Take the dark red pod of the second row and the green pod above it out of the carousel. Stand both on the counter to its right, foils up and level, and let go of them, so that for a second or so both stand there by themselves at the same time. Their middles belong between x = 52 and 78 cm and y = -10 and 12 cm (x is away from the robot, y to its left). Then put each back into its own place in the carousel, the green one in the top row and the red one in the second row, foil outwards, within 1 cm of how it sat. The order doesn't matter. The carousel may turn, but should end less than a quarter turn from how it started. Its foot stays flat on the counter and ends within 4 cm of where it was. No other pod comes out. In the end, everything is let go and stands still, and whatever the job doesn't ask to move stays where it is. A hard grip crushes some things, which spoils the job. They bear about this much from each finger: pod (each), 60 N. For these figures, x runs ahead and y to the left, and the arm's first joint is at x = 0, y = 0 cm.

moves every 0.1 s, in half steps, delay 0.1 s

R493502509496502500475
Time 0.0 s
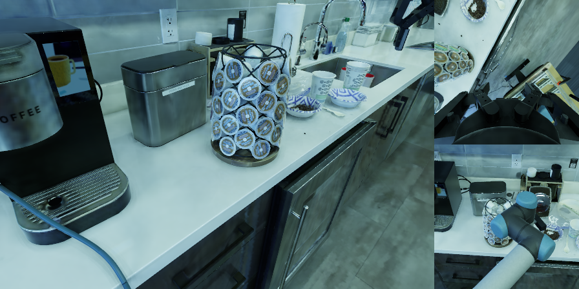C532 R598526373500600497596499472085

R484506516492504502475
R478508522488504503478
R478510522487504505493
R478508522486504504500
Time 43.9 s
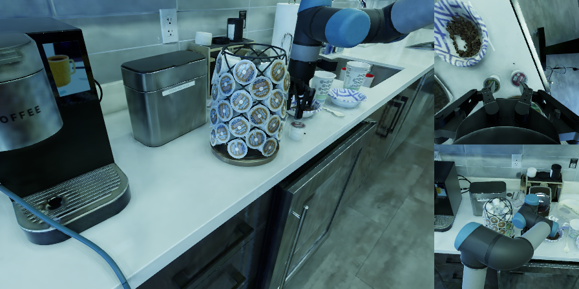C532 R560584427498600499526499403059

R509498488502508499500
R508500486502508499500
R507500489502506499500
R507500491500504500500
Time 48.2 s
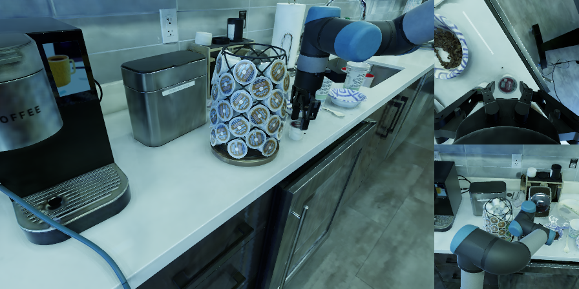C532 R564588420500600501513501401059

R499508498
R497506499
R500504500
R500504500
hold
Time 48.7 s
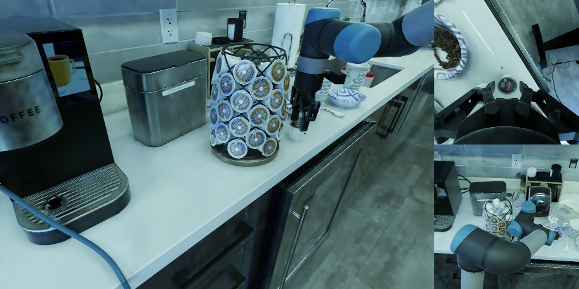C532 R564589420500600500513500401059

hold
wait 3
R498500501500500500460
R498500501500500500460
R498500501500500500460
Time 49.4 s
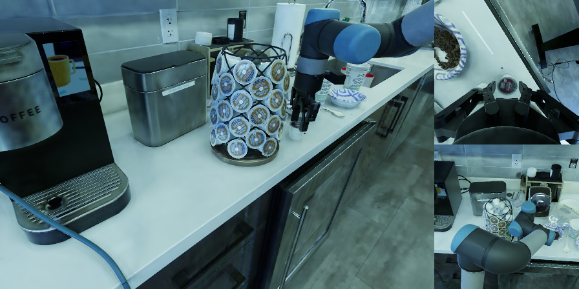C532 R564589420500600500513500401045

R500500500500500500460
R500500500500500500460
R500500500500500500460
hold
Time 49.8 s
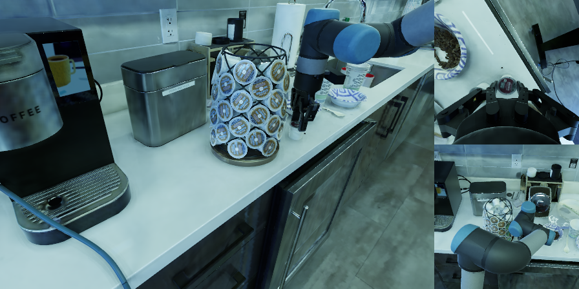C532 R564589420500600500513500401045

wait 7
R499488498499500505490
R499476498495500512490
R499466498493500516490
R498470501495500515490
R498468501496500516490
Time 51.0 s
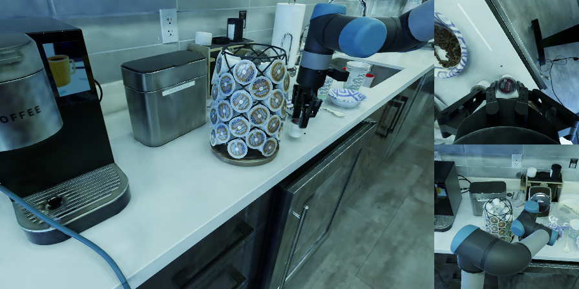C532 R563586420492600497513498401045

R498466501493500520490
R498460501491500524490
R498466501492500521490
R498466501493500520490
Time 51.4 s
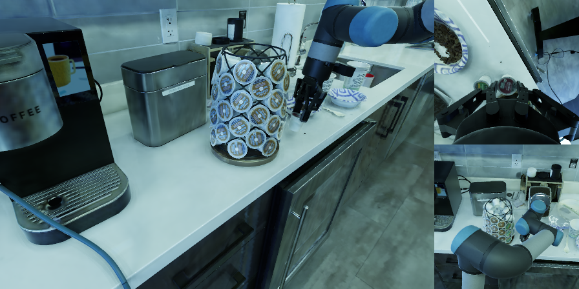C532 R563581419481598492514495401045

R498464501493500520490
R498458501492500521490
R498462501492500521490
R497462499492500521490
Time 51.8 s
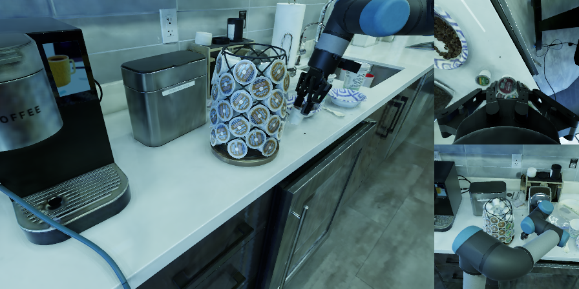C532 R562575419467593486515490402045

R497462499492500521490
R496460500493500523490
R497462502493500520490
R498462501493502520490
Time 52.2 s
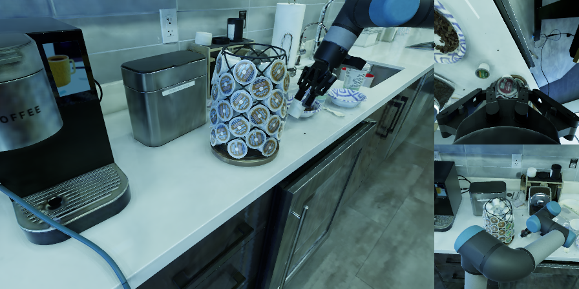C532 R561569419455587481517487402045

R498460501493502520490
R497458499493500523490
R496460500493500523490
R497462499492500521490
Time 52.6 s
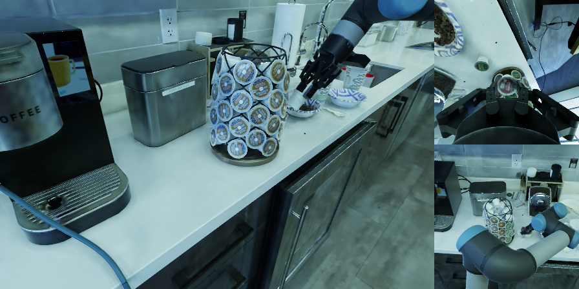C532 R561563419444579476518484403045

R496464500492500521490
R496462500493500523490
R496466500492500521490
R497466499492502521490
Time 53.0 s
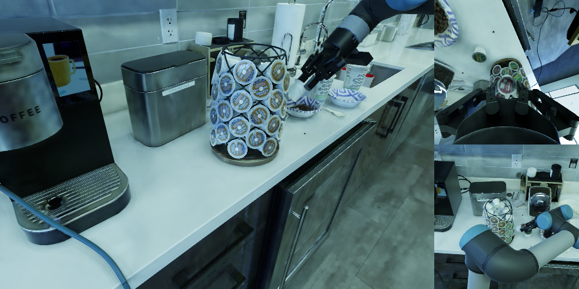C532 R560557418434569472520481404045

R496466500490500522490
R496464500491500524490
R497470502493500520490
R496470500492502521490
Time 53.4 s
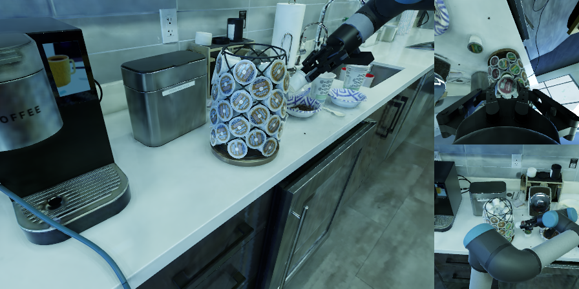C532 R559552418426559469523479405045

R495468499489500525490
R493464500489500529490
R489468497488500535490
R486472496486502539490
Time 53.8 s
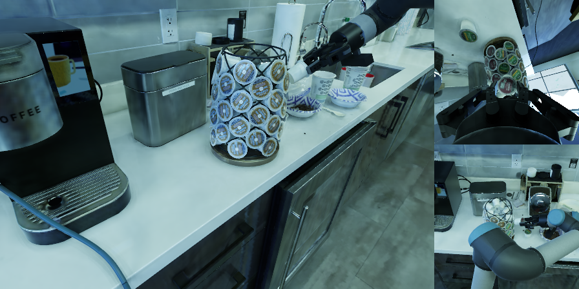C532 R557545417416542465527477407045

R489482497488500528490
R497492502495500512490
hold
hold
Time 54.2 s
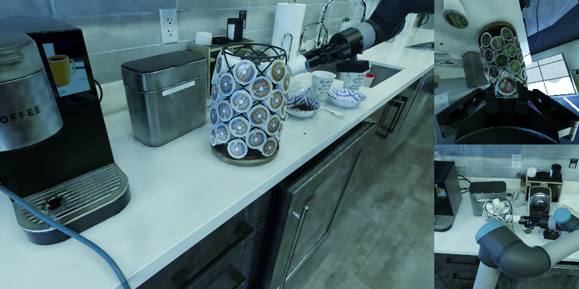C532 R556543417412530463530475408045

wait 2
R491502501502498499490
R481504500502496499490
R475506496500494500490
R477506497
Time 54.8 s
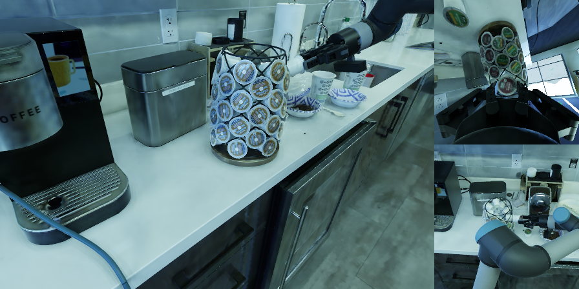C532 R553544417413530462532476408045

R479506496500496500490
R487504498
R488504495
R488504495
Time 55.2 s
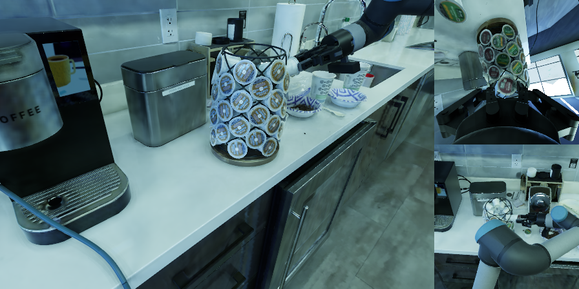C532 R551545416413530460533476409045

R484506493
R486504492
R488504491
R489502493
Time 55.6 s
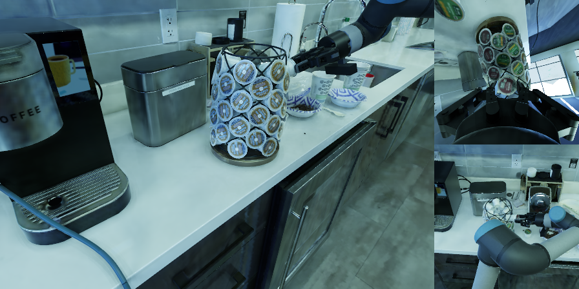C532 R548546416413530460533476409045

R490502494
R491502493
R493502492
R493500492
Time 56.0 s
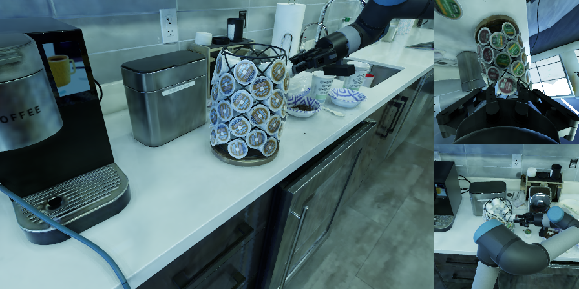C532 R547546415413530460533476409045

R492500495
R492500495
R494500494
R493500492
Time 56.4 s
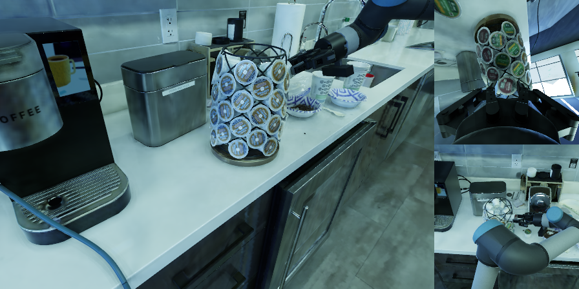C532 R546547415414530460533476409045

R493500492
R492500495
R494500494
R494500494
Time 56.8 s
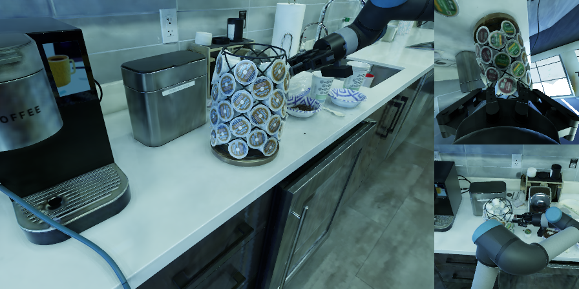C532 R545547414413530460533476409045

R494502494
R492502495
R492502495
R494502494
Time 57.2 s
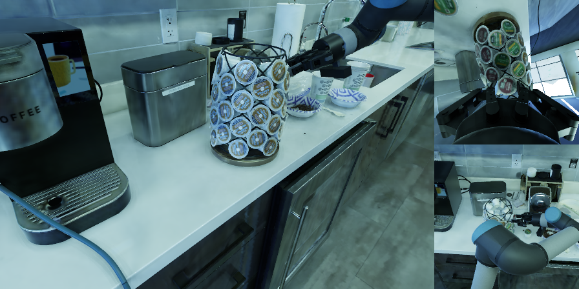C532 R544547414413530460533476409045

R497500495
R499500494
R500500496
R498500497
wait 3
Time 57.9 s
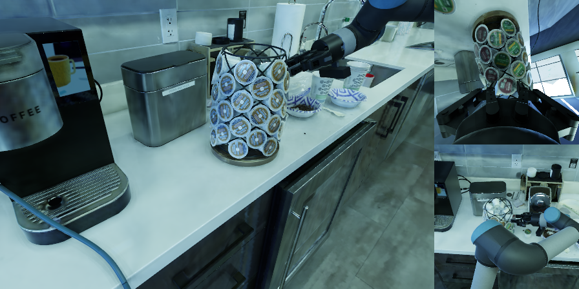C532 R544547413414530460533476409045

hold
R500500500500500500515
R500500500500500500515
R500500500500500500515
R500500500500500500509
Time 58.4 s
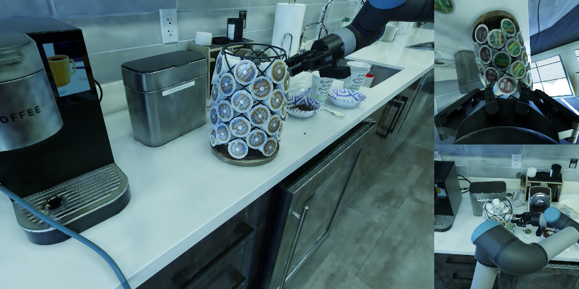C532 R544547413414530460533476409060

hold
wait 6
R511496503
R521492508501498497500
R529490513
